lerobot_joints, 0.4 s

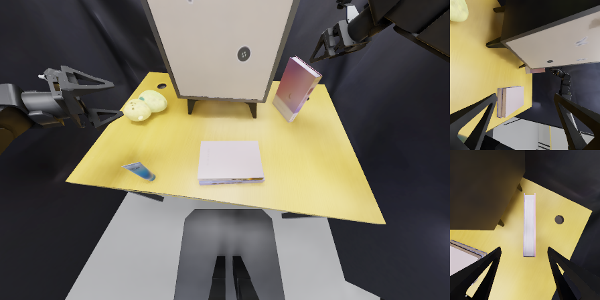R joints -82 51 75 -81 -84 -7 67, 697 -302 294, 47 20 -86, 37 -93 -2, 78. L joints -2 -66 6 109 134 16 -46, 506 326 273, 56 -75 -33, -1 -41 91, 99. Torso joints 88. Base. Camera 221 24 503, 50 0 -87, 0 -100 0
{"right_j1.pos": -82.5, "right_j2.pos": 50.8, "right_j3.pos": 75.5, "right_j4.pos": -80.5, "right_j5.pos": -83.9, "right_j6.pos": -7.2, "right_j7.pos": 67.2, "right_grip.pos": 78, "left_j1.pos": -1.5, "left_j2.pos": -66.1, "left_j3.pos": 5.9, "left_j4.pos": 109.2, "left_j5.pos": 134.1, "left_j6.pos": 16.3, "left_j7.pos": -46.2, "left_grip.pos": 99, "t1.pos": 88.1, "forward.pos": 0.0, "left.pos": 0.0, "turn_left.pos": 0.0}

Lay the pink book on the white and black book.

{"right_j1.pos": -82.9, "right_j2.pos": 50.1, "right_j3.pos": 75.8, "right_j4.pos": -78.8, "right_j5.pos": -83.2, "right_j6.pos": -6.4, "right_j7.pos": 67.3, "right_grip.pos": 78, "left_j1.pos": -1.5, "left_j2.pos": -66.1, "left_j3.pos": 5.9, "left_j4.pos": 109.2, "left_j5.pos": 134.1, "left_j6.pos": 16.3, "left_j7.pos": -46.2, "left_grip.pos": 99, "t1.pos": 88.1, "forward.pos": 0.0, "left.pos": 0.0, "turn_left.pos": 0.0}
